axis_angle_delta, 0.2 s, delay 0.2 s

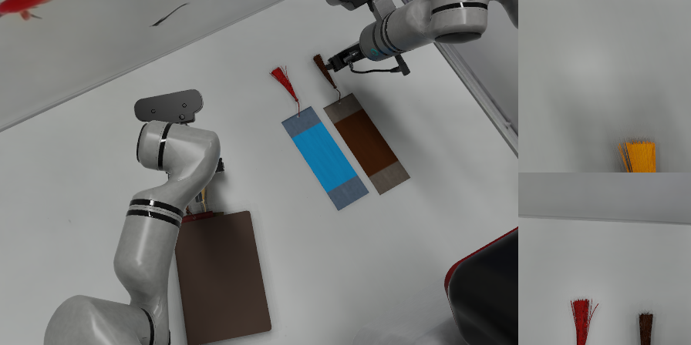R 463 -157 111, 41 3 -91, 8 -100 0, 21. L 424 157 20, 19 -7 -98, -30 -95 1, 23. Camera 169 172 806, 24 -13 -96, -48 -88 0

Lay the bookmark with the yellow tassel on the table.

right position: 0.0 0.0 0.0; rotation: 0.92 -0.11 -0.37 0.1; gripper: 2.2
left position: 0.2 0.0 -0.2; rotation: 0.40 -0.61 -0.69 0.4; gripper: 2.4
